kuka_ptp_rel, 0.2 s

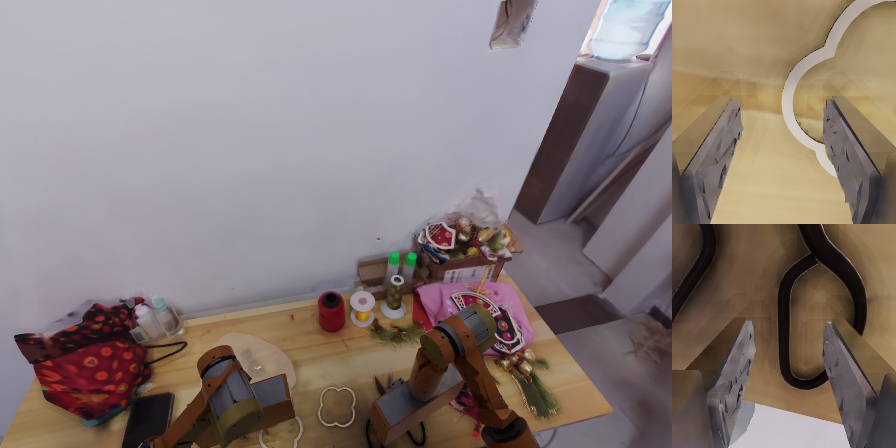R joints 148 -99 -100 -96 1 124 2, 502 -124 36, 0 0 -100, 49 -87 0, 23. L joints 40 105 -57 -103 -2 125 -73, 481 162 37, 1 1 -100, 33 -95 -1, 28. Base. Camera 291 -4 720, 75 3 -66, 2 -100 -2

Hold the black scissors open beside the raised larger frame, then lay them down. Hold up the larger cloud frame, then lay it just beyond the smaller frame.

R: PTP_REL {A1 -0.30, A2 0.01, A3 -0.15, A4 0.15, A5 -0.03, A6 -0.64, A7 0.02}
R: GRIP(23.9)
L: PTP_REL {A1 0.06, A2 -0.05, A3 0.20, A4 0.36, A5 0.01, A6 -0.99, A7 -0.02}
L: GRIP(27.7)
